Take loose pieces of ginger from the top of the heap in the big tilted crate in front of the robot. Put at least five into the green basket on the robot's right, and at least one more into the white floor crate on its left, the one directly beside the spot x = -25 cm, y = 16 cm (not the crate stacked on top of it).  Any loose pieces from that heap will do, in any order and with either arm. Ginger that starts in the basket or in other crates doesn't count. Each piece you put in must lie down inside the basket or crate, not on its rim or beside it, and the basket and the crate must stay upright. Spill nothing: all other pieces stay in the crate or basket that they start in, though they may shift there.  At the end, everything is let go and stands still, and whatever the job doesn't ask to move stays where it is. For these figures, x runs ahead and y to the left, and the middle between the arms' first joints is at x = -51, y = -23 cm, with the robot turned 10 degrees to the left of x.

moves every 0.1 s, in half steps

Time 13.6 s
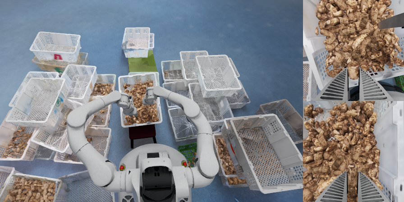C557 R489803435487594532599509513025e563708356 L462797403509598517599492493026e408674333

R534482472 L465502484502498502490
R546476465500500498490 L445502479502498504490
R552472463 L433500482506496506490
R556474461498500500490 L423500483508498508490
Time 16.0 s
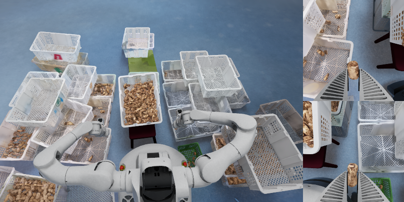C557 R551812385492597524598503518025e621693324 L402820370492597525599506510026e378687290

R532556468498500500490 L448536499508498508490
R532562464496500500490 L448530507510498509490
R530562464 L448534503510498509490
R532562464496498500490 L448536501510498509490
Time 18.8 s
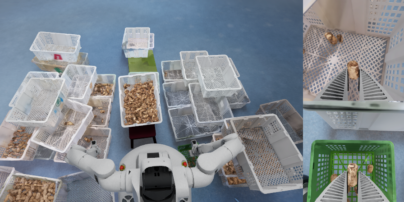C557 R594894350496599516597500522025e622730313 L364893360475590536596517523026e396733317

R502546474 L498544474494500502490
R497544488 L499540488
R497542488 L502540494
R495534488 L501534490
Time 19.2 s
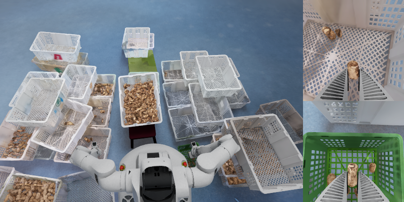C557 R594901349496599515597500522025e619736314 L363900359475590534596518523026e400740317

R495528490 L501526490
R497526490 L501522490
R497522490 L500518492
R497518490 L502516492
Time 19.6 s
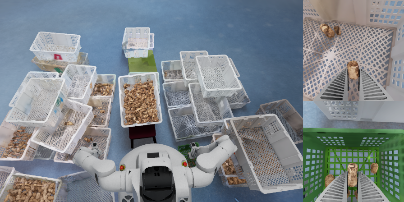C557 R594906349496599515597500523025e617739314 L363903359475591534596518522026e403744316

R496514492 L502514494
R496514494 L502514494
R496514494 L500514492
R496514492 L500514492
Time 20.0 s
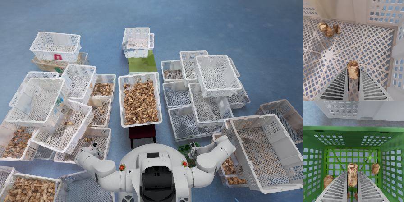C557 R594908349496599515597500523025e616741314 L363905359475591534596518522026e405747316

R496510492500498500517 L500508492498502500517
R496506494500498500517 L502504492500502500517
R498504494500500500516 L500504494500500500516
R500502494 L500504494
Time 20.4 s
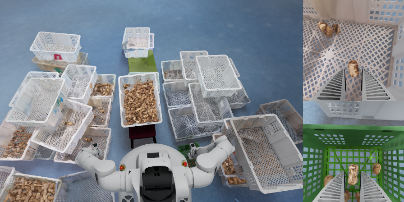C557 R594908349496599515597500523039e615742314 L363906359475591534596518522041e405748316

R500502494 L500502494
R498502494 L500502496
R498502494
R498502496
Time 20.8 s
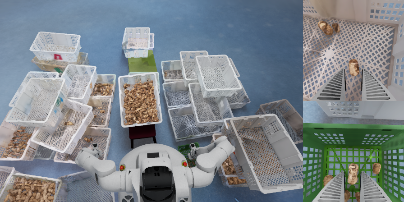C557 R594909348496599515597500523040e615742314 L363906358475591534596518522041e405748316

hold
hold
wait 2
R500476500 L502488500
R500454500 L504476500
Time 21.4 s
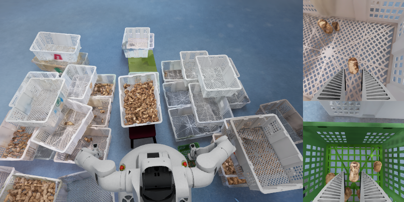C557 R593906347496599515597500523040e617740314 L364906357475591533596518523041e404746316

R502432508 L500464506
R501424512 L499458512
R501424514 L499458512
R491408520502500500511 L501444514
